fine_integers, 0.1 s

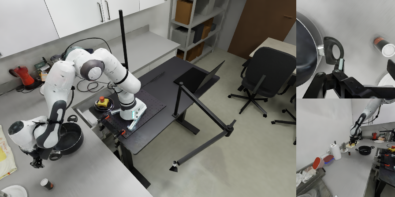R 615 -33 205, 2 0 -100, 77 64 1, 71. Camera 498 707 1187, -50 -48 -72, -70 72 0
61497,-3293,20465,13350,28273,115,7104

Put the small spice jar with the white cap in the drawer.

64446,-575,19472,13739,28337,-6,7153
